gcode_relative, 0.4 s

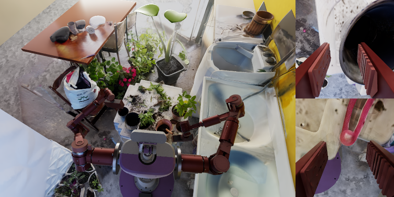R 275 -264 31, 17 1 -98, 15 -99 1, 41. L 506 310 84, -3 -19 -98, -16 -97 19, 29. Camera -193 -12 1383, 55 4 -84, 8 -100 1

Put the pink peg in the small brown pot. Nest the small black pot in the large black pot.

T1 G91 G1 X0.3 Y-0.1 Z-5.6 A0.1 B-1.2 C-1.5 S40.4
T2 G91 G1 X-0.1 Y0.0 Z-3.8 A0.0 B0.0 C0.0 S28.5
